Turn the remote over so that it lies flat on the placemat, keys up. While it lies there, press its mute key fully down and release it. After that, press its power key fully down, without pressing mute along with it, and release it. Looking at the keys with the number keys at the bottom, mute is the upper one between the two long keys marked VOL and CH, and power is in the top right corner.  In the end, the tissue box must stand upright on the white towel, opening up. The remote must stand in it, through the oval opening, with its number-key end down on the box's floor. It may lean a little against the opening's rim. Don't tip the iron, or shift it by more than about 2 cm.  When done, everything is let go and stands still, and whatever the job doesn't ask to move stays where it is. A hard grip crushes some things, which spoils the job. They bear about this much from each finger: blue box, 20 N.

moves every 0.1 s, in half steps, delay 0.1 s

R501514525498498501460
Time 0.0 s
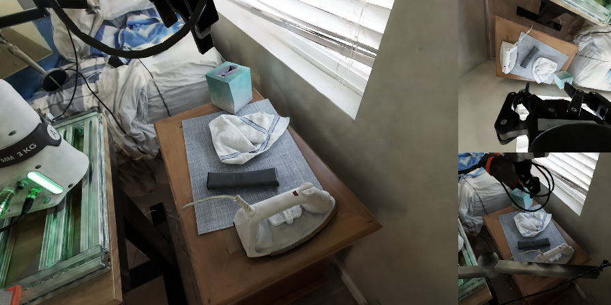C548 R483538339506596526439483578087e364441316

R501528553496498501460
R503542576494496500460
R505536564496498500460
R507540568496500500460
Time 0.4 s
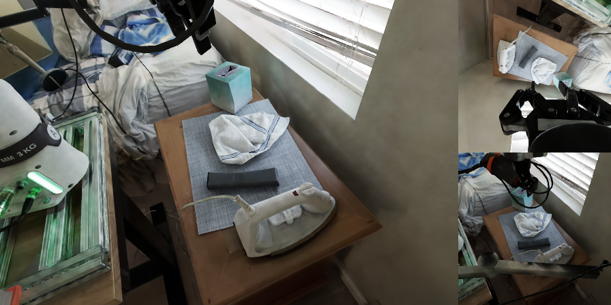C548 R483541345505597524437484576059e366440317

R508540572496500500466
R508544583496500500476
R505534564497500499487
R506538566497500499500
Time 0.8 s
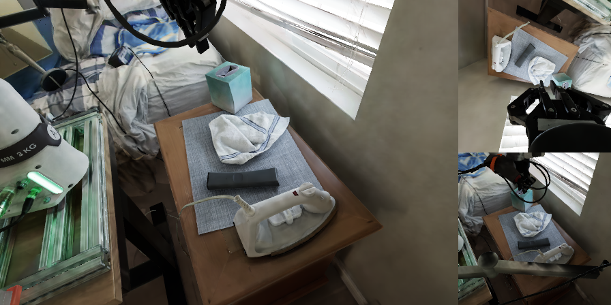C548 R483547355504598521436486575021e372438319

R508540570497502499500
R508544581496502500500
R505534564
R507538568496500500500
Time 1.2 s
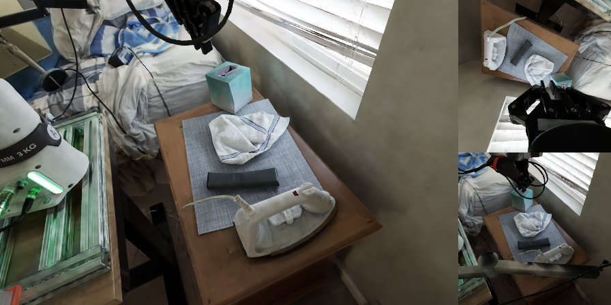C548 R483552365503598519435488575020e378437322

R510540571
R512542581497500499500
R512532564
R513534568496500500500
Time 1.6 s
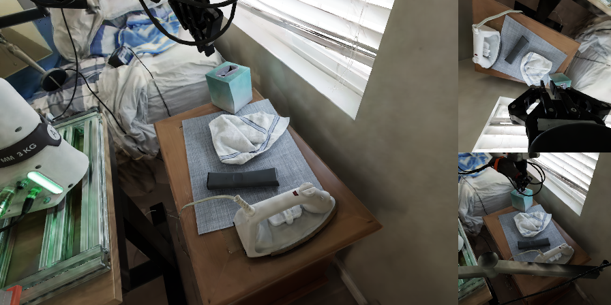C548 R483558375502599517433489574020e384435327

R515536573496500500500
R516540586496500500500
R516532569
R517534571496500500500
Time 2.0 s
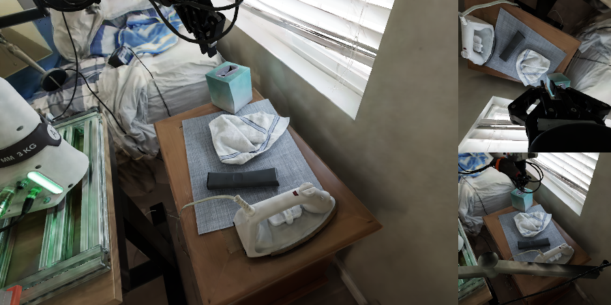C548 R483564384502599514432491573020e391435333

R518538575
R518542585496500500500
R515546595494500500500
R517550599494500500500
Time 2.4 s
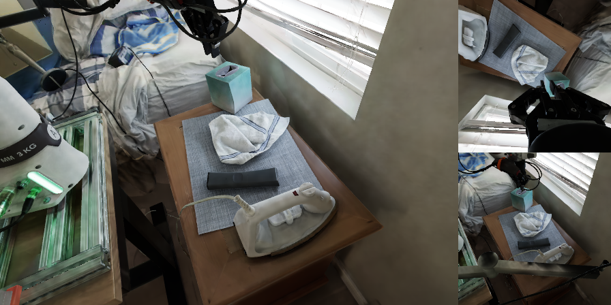C548 R483569394501599511430493572020e398436340

R519552600494500500500
R519538572
R518538570496500500500
R520538574495500498500
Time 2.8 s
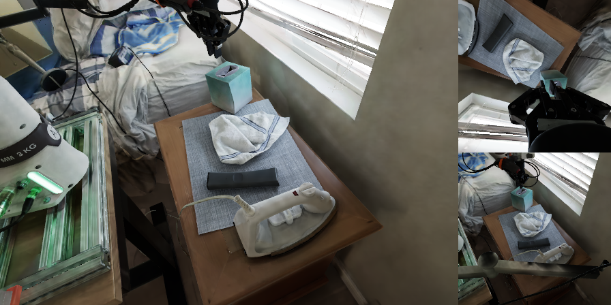C548 R483576406500600508429494571020e406438350

R518542585495498498500
R515534567
R517538571495498498500
R519540572493498498500
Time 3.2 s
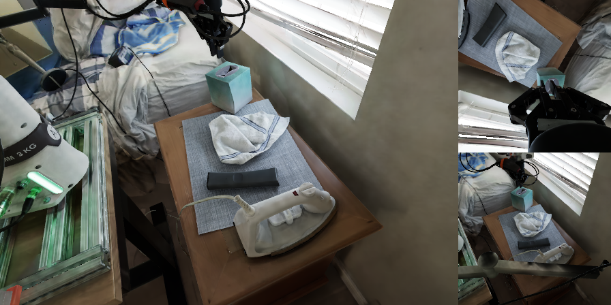C548 R483581416499600506428495569020e411442357

R519540578492498497500
R517534566495500498500
R515532561495500498500
R513528551
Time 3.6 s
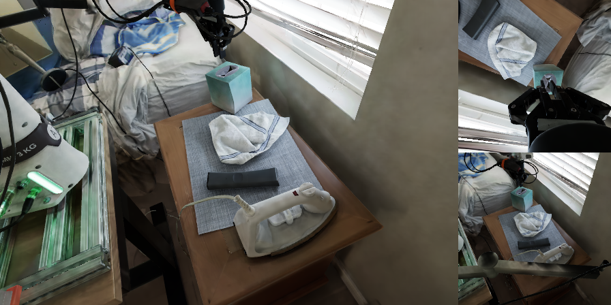C548 R484586426499600504427497568020e416446364

R514522546495500498500
R511518541
R512516536
R509512529496500500500
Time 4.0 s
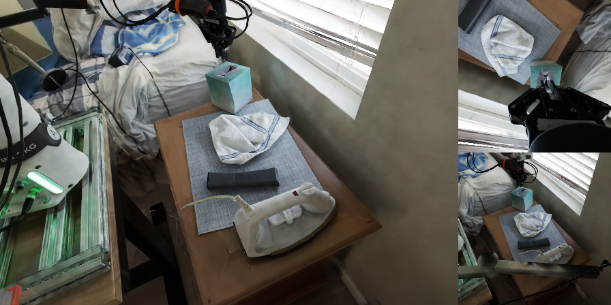C548 R485590432500600503427498568020e419449369

R509510524
R507508523
R506508521
R503506520494500500500
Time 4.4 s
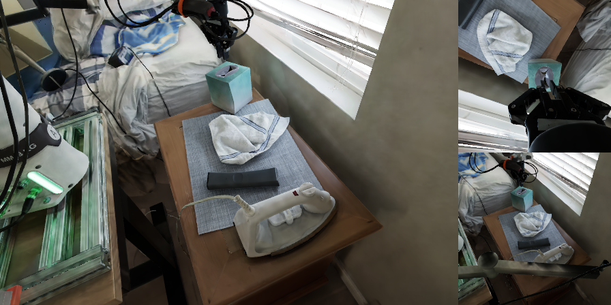C548 R486592435500600502426498568020e420451372

R503504514
R504500509
R504498505
R503496503
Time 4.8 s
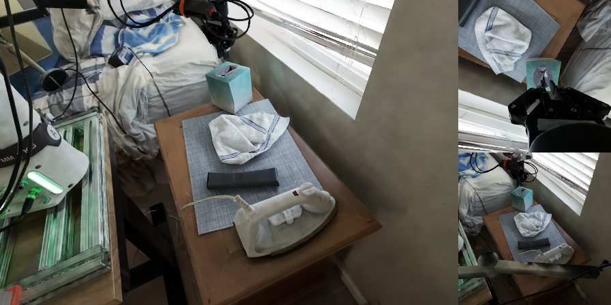C548 R486593437500600501426499567020e421452373

R503496501
R503496501
hold
hold
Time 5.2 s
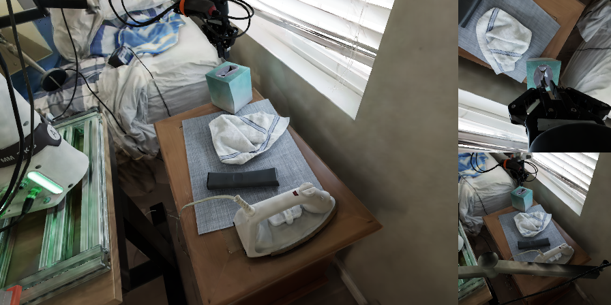C548 R486593437500600500426500567020e421452373

hold
hold
hold
hold
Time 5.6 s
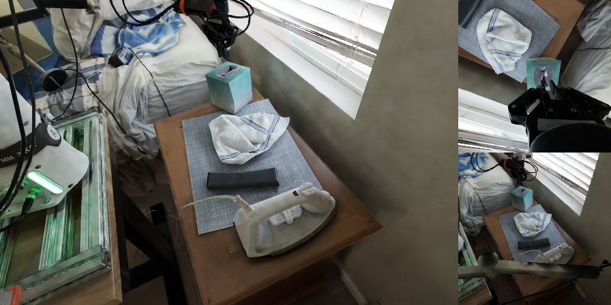C548 R486592437500600500426500568020e421453374

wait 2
R502530499
R502558499
R504570499
R508576503
R508572505
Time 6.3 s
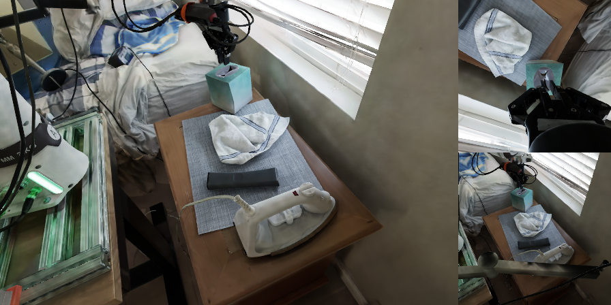C548 R485599436499600498426500568020e423455376

R510560509
R510542509506500498500
R510532509506500498500
R508526510506500498500
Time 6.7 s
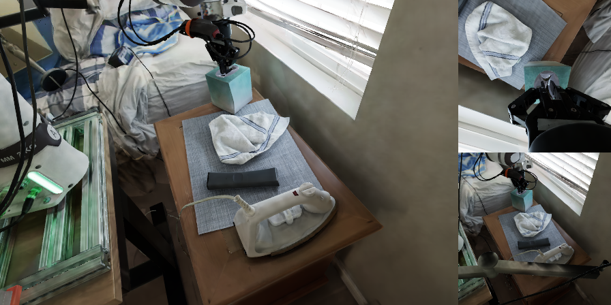C548 R485608436499600497426501567020e427460380

R508524510506500498500
R505522509506500498500
R505522509506500498500
R505522509507500497500
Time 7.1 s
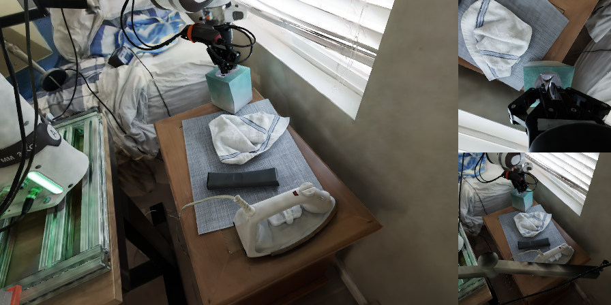C548 R486611436499600497426501567020e428462381

R505524509507500497500
R505518509506500498500
R503512507506500500500
R504506509506500500500
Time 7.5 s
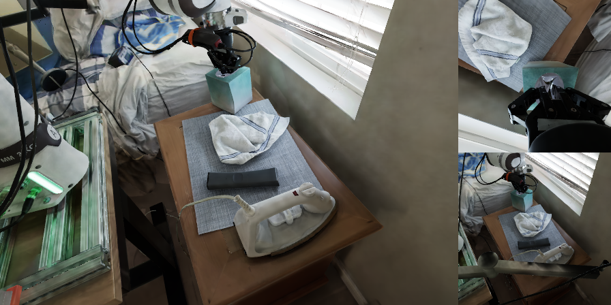C548 R486614436499600497426502567020e429464382

R504502509506500500500
R503500507506500500500
R503500507506500500500
R502502506506500500500
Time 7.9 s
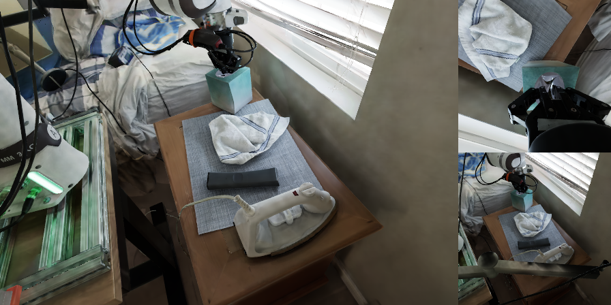C548 R486614436500600497426501567020e429464383

hold
hold
hold
R497500497
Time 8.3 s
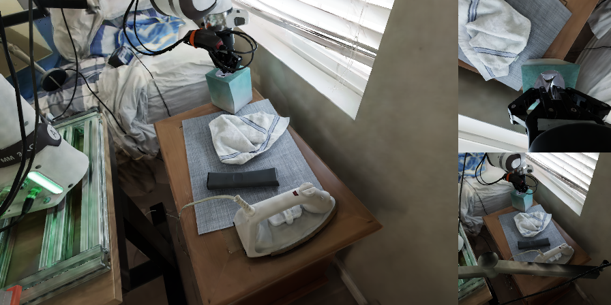C548 R487614437500600500426500568020e430465382

R495498498
R495498498
R497498497
R497498497
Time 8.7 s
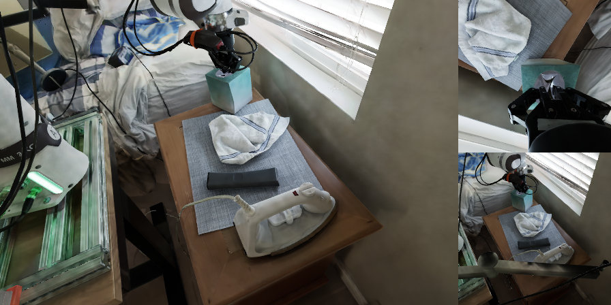C548 R487615437500600500426500567020e430465382

R499496496
R499496498
R499496498
R499496498
R499496498
R499496498
R499496498
R499496498
R499496498
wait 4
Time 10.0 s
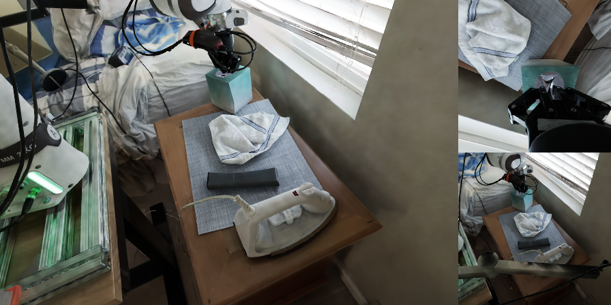C548 R486614437500600500426500567020e429464382

hold
hold
R500500500500500500525
R500500500500500500525
R500500500500500500523
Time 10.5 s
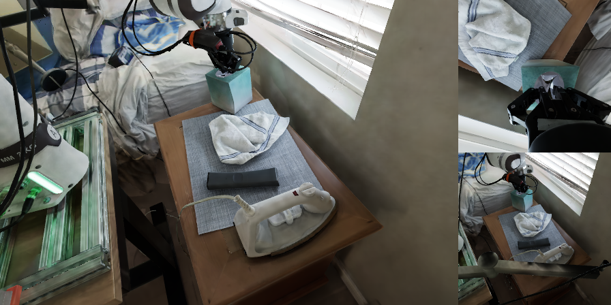C548 R486614437500600500426500567027e429464382

R500500500500500500513
hold
hold
hold
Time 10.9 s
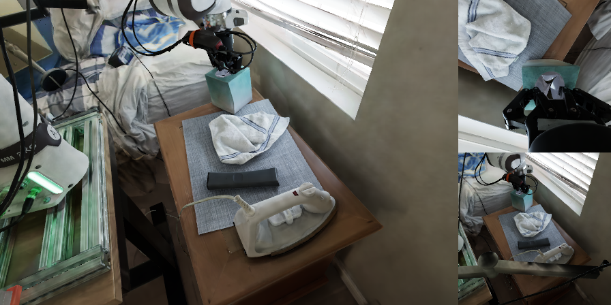C548 R486614437500600500426500567045e429464382

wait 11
R502454499
R502408499
R504388481498510501500
R499386460496518501500
R501420429496532501500
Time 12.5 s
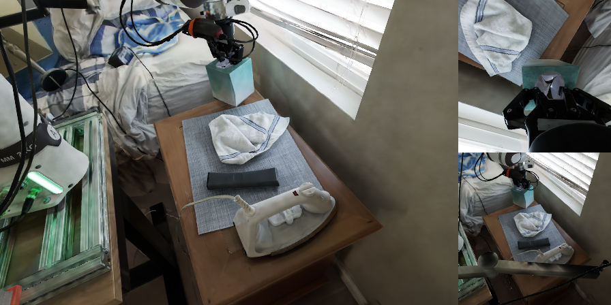C548 R489604437501600501427500568045e427459379

R499456408497544503500
R495486420495538504500
R499500419495542504500
R504502421497546503500
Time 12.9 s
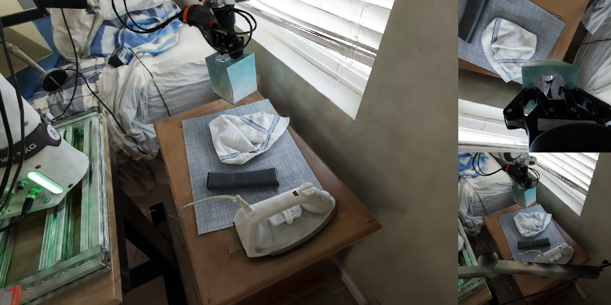C548 R491596426501600501439500579045e422452372

R505500436498538501500
R509498430500542500500
R514496426500546500500
R510494438500540500500
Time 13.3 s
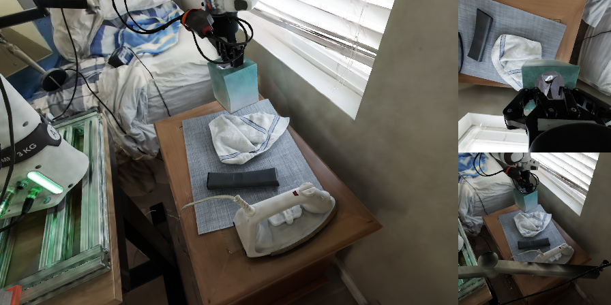C548 R492597415499600500455500589045e422451369

R515494432499542498500
R515494428501546497500
R511496440501538497500
R513496433502540499500
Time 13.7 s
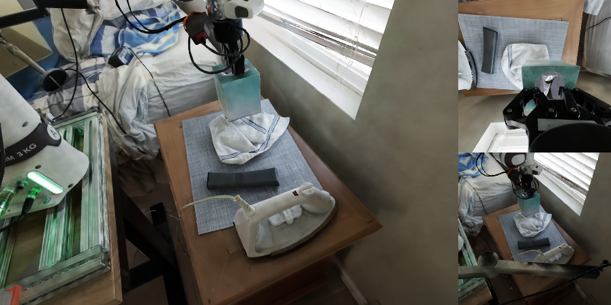C548 R495597404500600500473500596045e422449366

R515496428500546500500
R514496441500538500500
R513506446499534498500
R512518453499534498500
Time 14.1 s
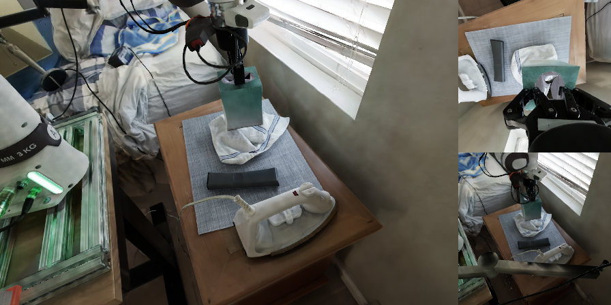C548 R497597393499600500491500600045e422448363

R507536469499526498500
R506546483499518498500
R508554493499512498500
R509546501499508498500
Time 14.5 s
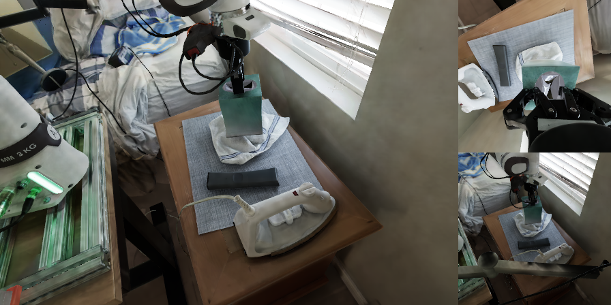C548 R497599388500600500502500600045e423449363

R508544505
R509540507
R512538508
R512536508
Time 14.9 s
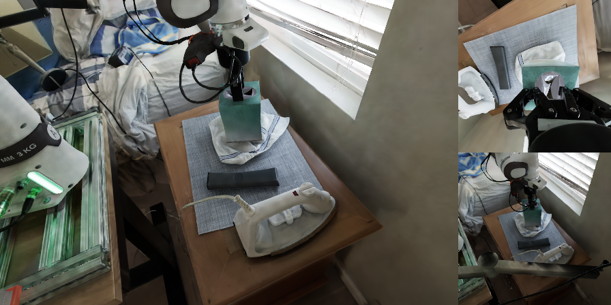C548 R496604387500600500504500600045e426451365

R514536508
R514536508
R516536509
R516530509
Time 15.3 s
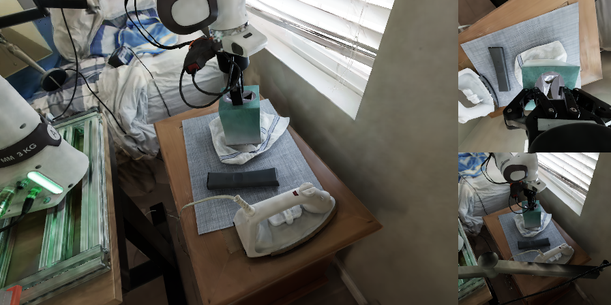C548 R496607387500600500505500600045e427452366

R517524511
R518520512
R518516512
R518516512
